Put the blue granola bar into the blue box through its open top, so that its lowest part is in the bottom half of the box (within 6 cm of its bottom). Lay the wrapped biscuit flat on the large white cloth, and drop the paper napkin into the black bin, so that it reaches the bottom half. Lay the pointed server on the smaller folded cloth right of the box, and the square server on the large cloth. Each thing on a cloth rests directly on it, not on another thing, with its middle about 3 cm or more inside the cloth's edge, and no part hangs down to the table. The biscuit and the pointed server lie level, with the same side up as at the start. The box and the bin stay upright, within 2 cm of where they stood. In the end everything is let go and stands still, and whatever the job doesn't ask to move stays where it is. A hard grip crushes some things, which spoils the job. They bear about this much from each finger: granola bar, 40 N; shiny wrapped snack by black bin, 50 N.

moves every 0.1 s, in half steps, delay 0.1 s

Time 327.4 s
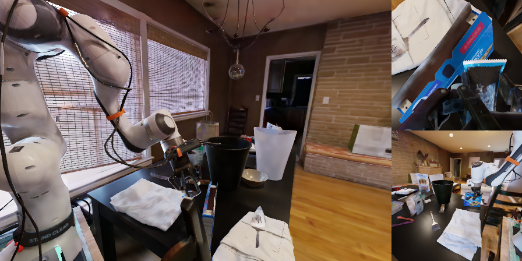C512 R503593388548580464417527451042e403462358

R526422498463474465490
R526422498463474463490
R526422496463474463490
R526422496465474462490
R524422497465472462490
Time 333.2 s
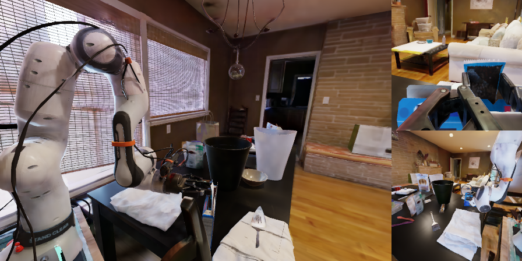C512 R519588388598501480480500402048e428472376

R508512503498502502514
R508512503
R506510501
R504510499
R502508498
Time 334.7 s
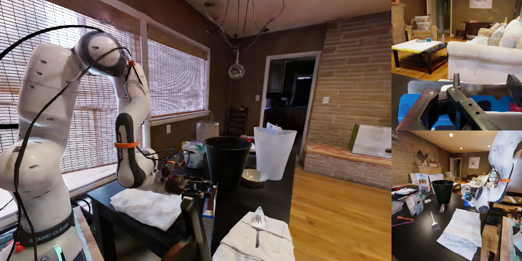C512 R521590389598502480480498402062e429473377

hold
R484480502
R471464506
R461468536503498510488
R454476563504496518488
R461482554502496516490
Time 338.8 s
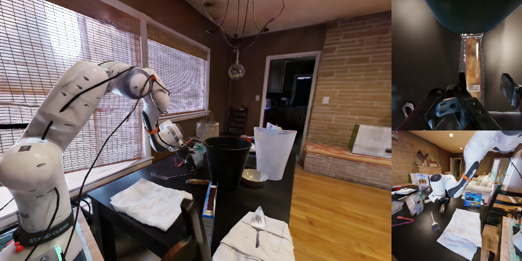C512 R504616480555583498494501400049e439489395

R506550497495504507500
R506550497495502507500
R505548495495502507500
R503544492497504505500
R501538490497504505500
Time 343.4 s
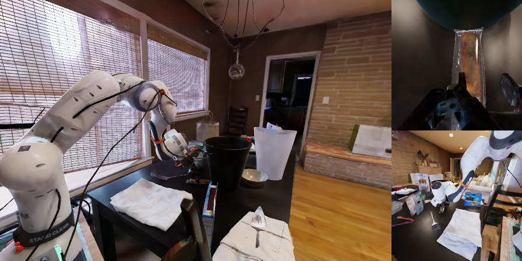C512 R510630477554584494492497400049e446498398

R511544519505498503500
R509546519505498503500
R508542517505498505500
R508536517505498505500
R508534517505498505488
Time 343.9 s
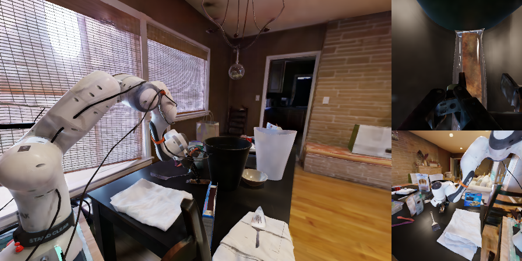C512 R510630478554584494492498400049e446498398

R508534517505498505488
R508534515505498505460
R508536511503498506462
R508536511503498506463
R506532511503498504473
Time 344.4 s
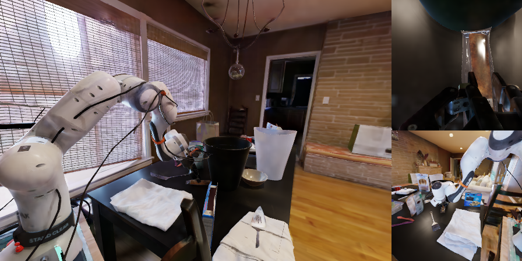C512 R510631479554584495493499400022e446499398

R503528508501498504478
R501528508501498504478
R501528508501498504478
R501528508
R501528508
R501528506
R501528506
R501528506
R501528506
R501528506
R501528506
R501528506
R501528506
R501528506
R501528506
R495500507
R489474508
R467456492
R446438477
R448440475
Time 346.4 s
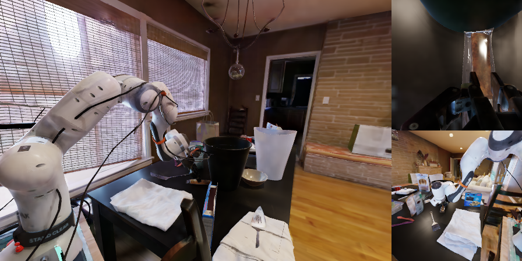C512 R509630479553585496492500400022e445498398

R458448475
R473460479
R480474485
R484480490
R487484494
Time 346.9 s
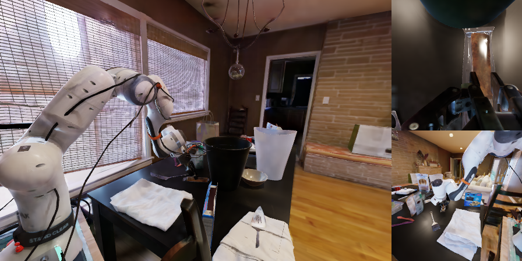C512 R505625477553585496493499400022e442493396

R492486497
R496492499
hold
hold
R503502504
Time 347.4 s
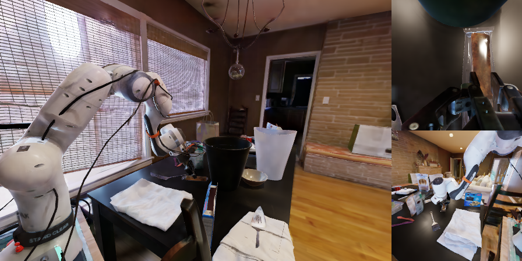C512 R504623476552585496493500400022e441491394

R503502504
R503502504
R503502504
R503502504
R503502504
R503502504
R503502504
R503502504
R503502504
R503502504
R503502504
R503504504
R501504504
R500504502
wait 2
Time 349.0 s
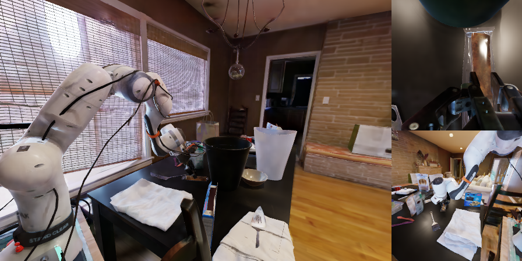C512 R504623476552585496493500400022e441491394

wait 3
R482490484
R464482471
R443478449
R428472429
R420468414
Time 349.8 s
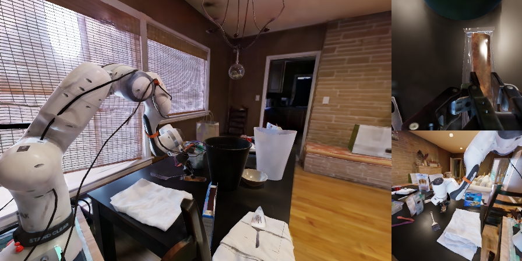C512 R499623474551586496495499400022e440489393

R437468426501502494490
R439470422501502494490
R435476420501502494490
R426480415501502494490
R440480430503502494490
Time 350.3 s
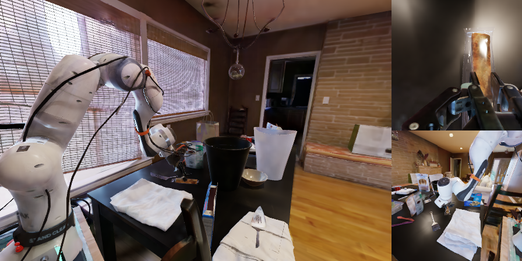C512 R487622464551586495495498400022e434481389

R440478428503502494490
R437476426503502494490
R430476419503502494490
R444474433503502494490
R444472429503500494490
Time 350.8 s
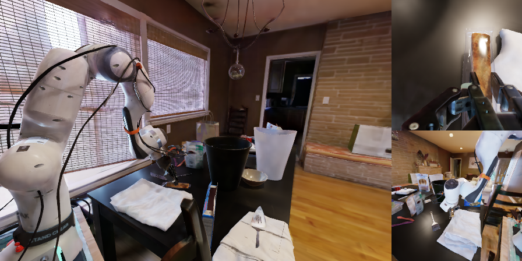C512 R476622453550586495495497400022e427476385

R446472429503500494490
R444474429505500493490
R453474436505500493490
R463484449505500493490
R472494459503500494490
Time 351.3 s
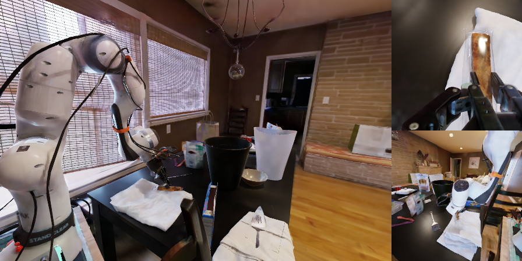C512 R467622444550586496496498400022e422472381

R479502467503502494490
R482504474503502494490
R488506484505502493490
R492508489505502495490
R495510493503502495490
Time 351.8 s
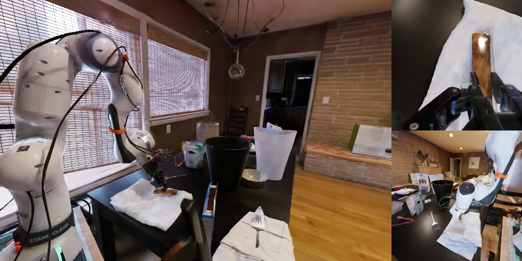C512 R464624440551586496496498400022e421471381

R497512492
R499512494
R501512496
R504508497503502495526
R504506497503502495526
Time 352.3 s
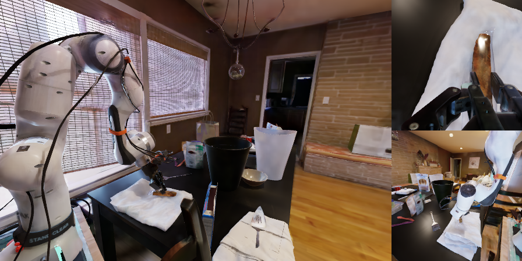C512 R463626440551586496496498400022e422472382

R504506497501502496526
R506504497501502496518
R506500499503502494508
R508498499503502494500
R506498499
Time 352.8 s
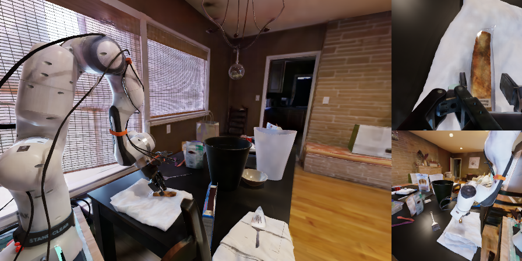C512 R463627440551586497495499400048e422472382

R504498497
R504498497
R504498497
R504498497
hold
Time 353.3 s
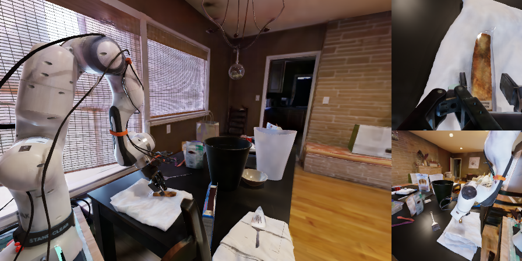C512 R464627440552585497495500400048e422472382

hold
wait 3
R490474501
R482452502
R478430529499494504500
R473412552497488508500
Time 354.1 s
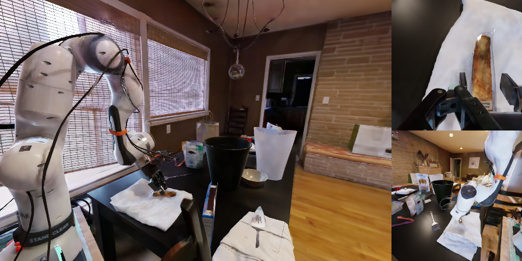C512 R463624441552585497494500400048e420471381

R476418572498482512500
R483430585498480516500
R488448588500480518500
R493470594499478520500
R495484598499478524500
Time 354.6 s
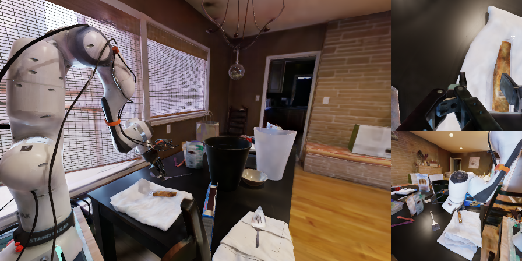C512 R461611455548588499503497400048e414468379

R496494600500478526500
R498510605498476529500
R503522609498476531500
R507528606498478531500
R510538606498478531500
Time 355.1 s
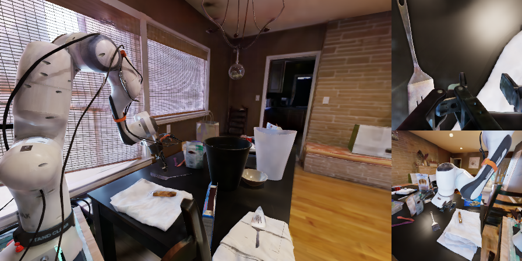C512 R461610472536593503517497401048e420472384

R512542603496476529500
R512544601496476527500
R511546593497478525500
R509544582499482522500
R509540567499484520500
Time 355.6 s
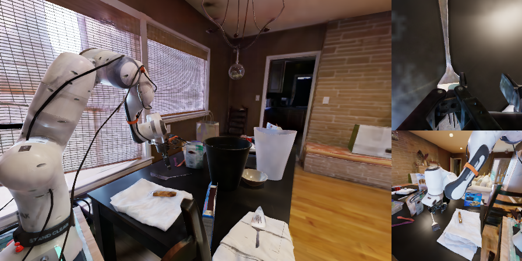C512 R463616488525597505530497405048e431482392

R507532553500488518500
R506524546500490514500
R507520533500492512500
R506518525499494510500
R505518520501494510500
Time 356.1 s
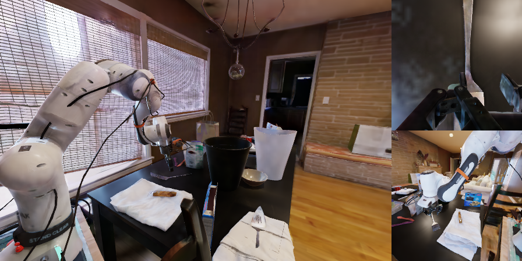C512 R464622495520598505535498406048e437489397

R504518516501496510500
R504518516501496508500
R504516514501496508500
R504510512501496506500
R503504510501496506500
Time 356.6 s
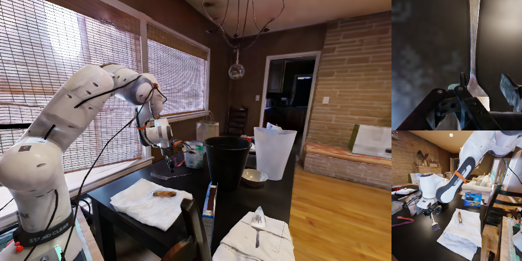C512 R464625496518598505536499407048e439492398

R503500510501496506500
R503498508501496504500
R503498508
R501498504
R500500502
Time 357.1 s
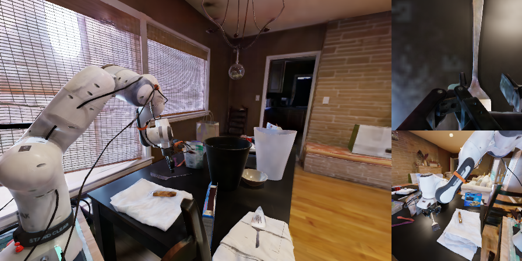C512 R465625497517598506538499407048e440493399

hold
hold
hold
hold
hold
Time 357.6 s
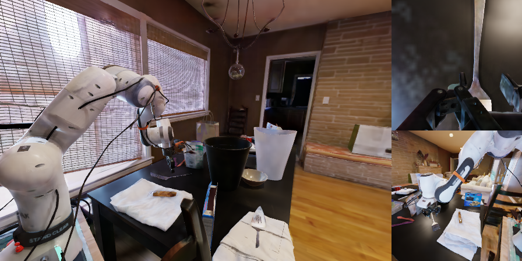C512 R465625497516599506538500407048e441493399

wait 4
R502518502500500500492
R505536503500500500492
R509550505500500500493
R513554506
R516542510
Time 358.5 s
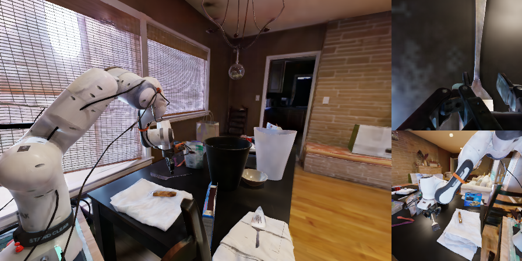C512 R464630496513599504537499407040e442495399

R514534514503500495500
R514526516505500495500
R512520516505498493500
R510520515505498493500
R508520515505498493500
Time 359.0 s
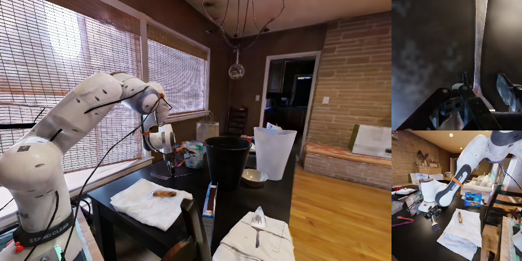C512 R465634496512599503537498407040e444499401

R508520515507500493500
R508520515507500493500
R508518515507500493500
R508514513507500493500
R508508513505502495500
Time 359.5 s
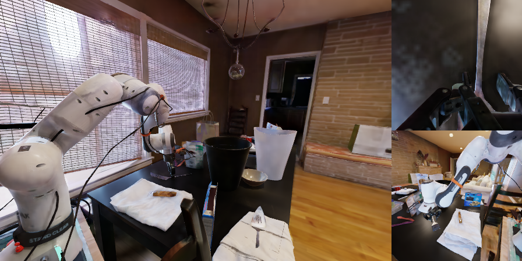C512 R465635497513599504538498408040e444500401

R508508511505502495485
R508506511505502495485
R505504509505502495463e491500507
R503506508505502495473
R503506508505502495476
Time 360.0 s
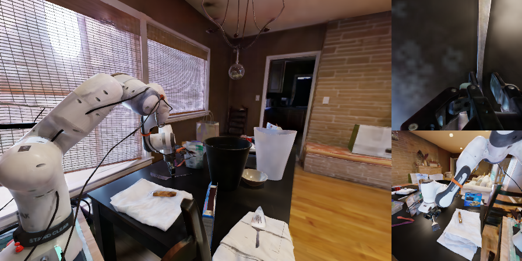C512 R466635497513599504538499408015e444500402

R503508508505502495485
R503508508505502495491
R503508508505502495491
R503508506505502495491
R500508502
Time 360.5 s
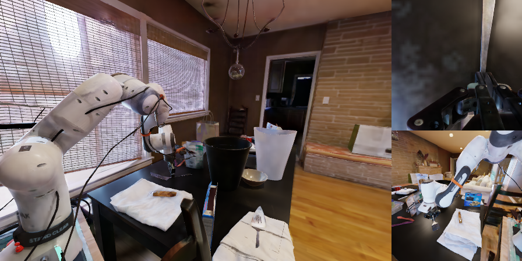C512 R466635498514599505538499407009e443500402

R500508500
R500508498
R500508498
R500508498
R500508498
R500508498
R500508498
R500508498
R500508498
R500508498
R500508498
R500486498
R500464498
R502422498
R502382498
R498348484
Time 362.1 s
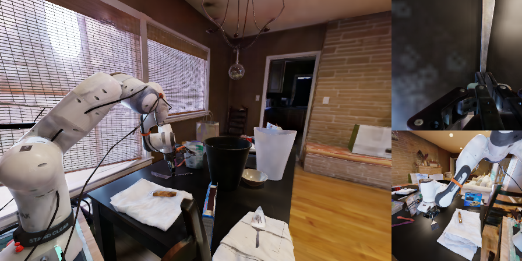C512 R466630501515599508536502407009e441496400

R497334462495502497491
R490366425495510493491
R484404395495516491491
R481446394495516491491
R478478386495520491491
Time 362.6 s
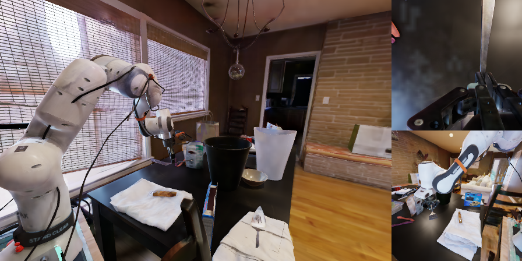C512 R466609495519598507531501405009e435484392

R476494386499524490491
R476502384503528490491
R487498407503520490491
R489492405503520490491
R489488403503522490491
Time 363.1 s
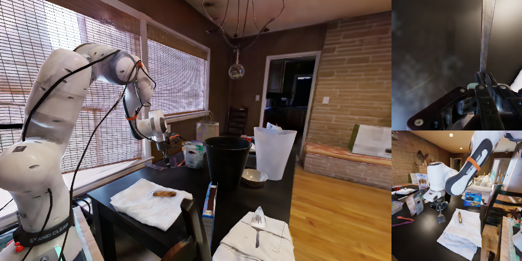C512 R462611479522597503517499401009e428476386

R486488395502526488491
R490486413503520490491
R488486411503520490491
R487486407503520492491
R484488395503524492491
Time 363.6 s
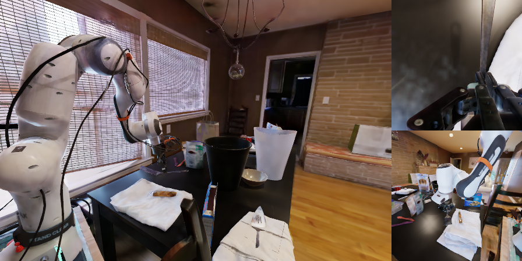C512 R459612465525597499502498400009e421471381

R488486415503518494491
R484490411503518495491
R482494410504520497491
R476498400504522499491
R483496418504518499491
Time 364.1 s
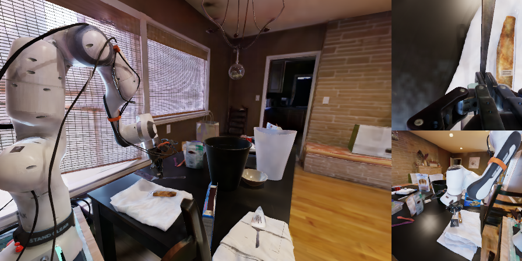C512 R455614450525597496490498401009e414467376

R480498416504516501491
R480502414504518501491
R477508404505520503491
R483504424504514501491
R483510422504514501491
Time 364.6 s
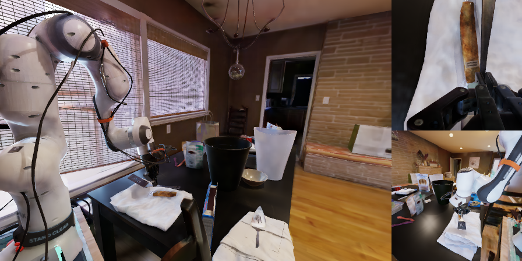C512 R451617436520598494478499402009e409465372

R481514422504514501491
R481518420503514504491
R485514431503512504491
R489516447502510502491
R495518460504508499491
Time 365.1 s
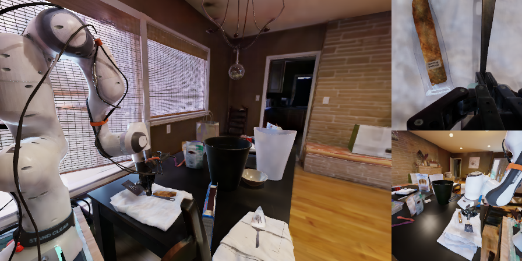C512 R447622424516599493470498404009e407464370

R496520468504506497491
R496522474
R496518482
R497518490
R499518494
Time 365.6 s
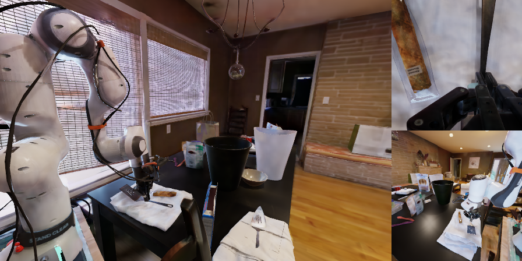C512 R446625420517598493468499405009e410465370

R500520498
R502518502
R505516505
R507516507
R507510507502500502521
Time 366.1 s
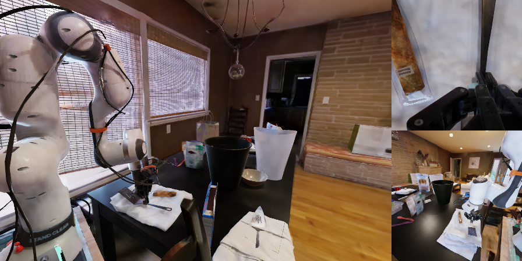C512 R445628419517598493468499405009e414466371

R505506507502500502521
R505504507502500502521
R505502505502500500512
R505500503
R505500503
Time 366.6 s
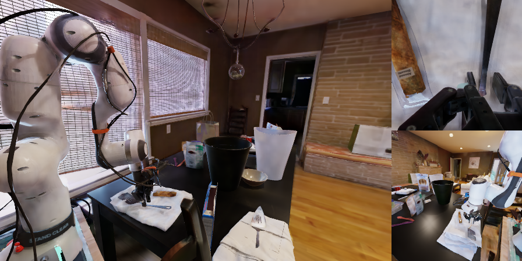C512 R446629419516598493467499406030e416467371

R504500501
hold
hold
hold
hold
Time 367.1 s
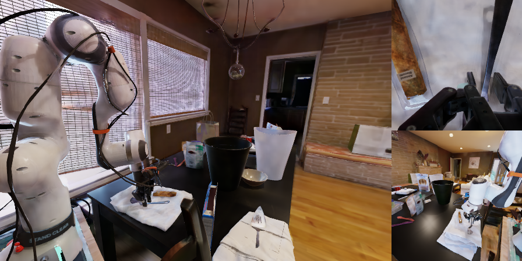C512 R446629419516598494467499406030e416467371

hold
hold
hold
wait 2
R500472502
R500446500
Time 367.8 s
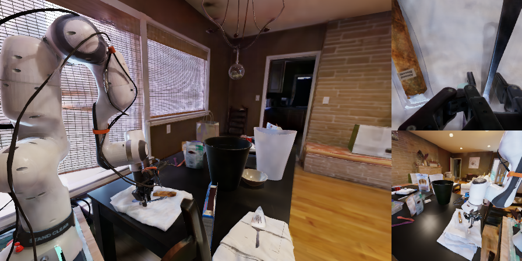C512 R446629420516599494467500406030e413466370

R502406498
R502374486497496494500
R497350476495494493500e278474383
R485334478497492492500e282490356
R477340481499492492500
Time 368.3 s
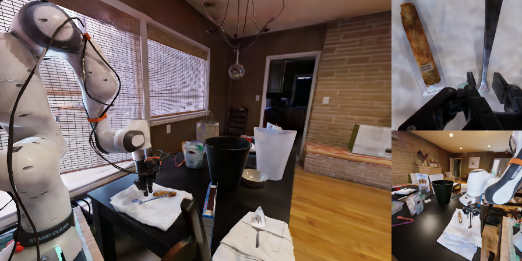C512 R447612423513599493465498406030e395463363

R473358479501494494500
R475406477
R475450477
R477482479501496506500
R477498481499496508500
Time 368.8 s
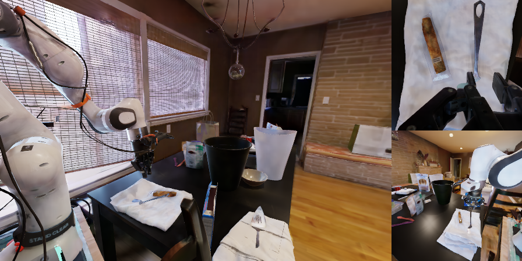C512 R447594422520598494466501406030e375464348

R478502485499496510500
R476500489499496508500
R481498493499496506500
R487496494
R494496497
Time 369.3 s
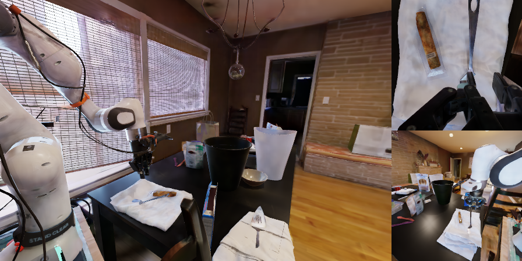C512 R444594421516598494468499405030e375464346

R498498498
R502498498
R502500500
hold
hold
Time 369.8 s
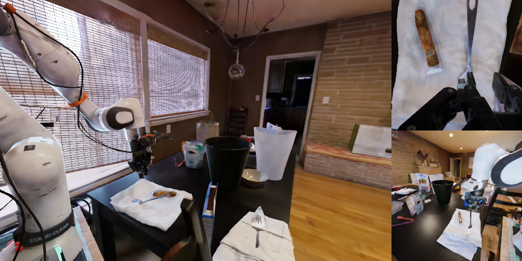C512 R444594420516598494468499405030e374465345

hold
hold
hold
hold
hold
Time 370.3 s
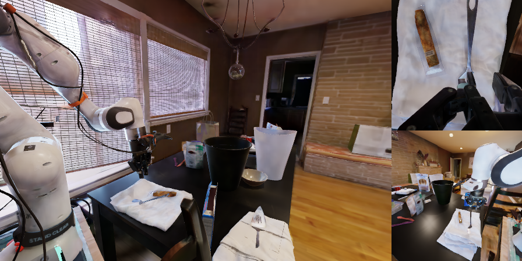C512 R444594420516598494468499405030e374465345

hold
hold
hold
hold
hold
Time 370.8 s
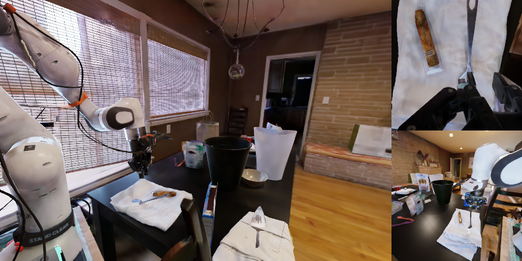C512 R444594420516598494468499405030e374465345

done
